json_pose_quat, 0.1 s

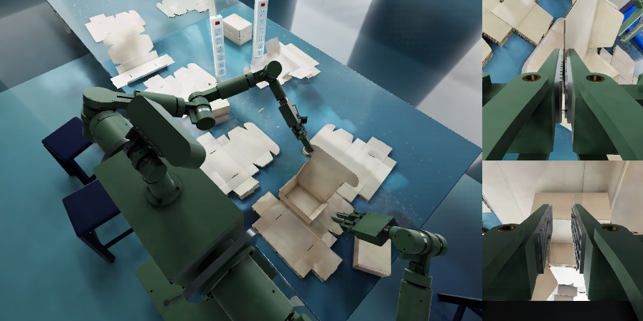R 448 -288 121, 8 57 -82, -100 5 -7, 16. L 572 -31 188, -5 -81 -58, -77 -33 54, 2. Camera -30 -261 1033, 36 38 -85, 73 -68 0
{"right": {"position": [0.448, -0.288, 0.121], "rotation": [0.241, -0.663, 0.685, 0.185], "gripper": 0.016}, "left": {"position": [0.572, -0.031, 0.188], "rotation": [0.422, 0.798, -0.393, 0.175], "gripper": 0.002}}

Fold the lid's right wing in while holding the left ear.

{"right": {"position": [0.445, -0.298, 0.142], "rotation": [0.240, -0.663, 0.685, 0.184], "gripper": 0.030}, "left": {"gripper": 0.000}}
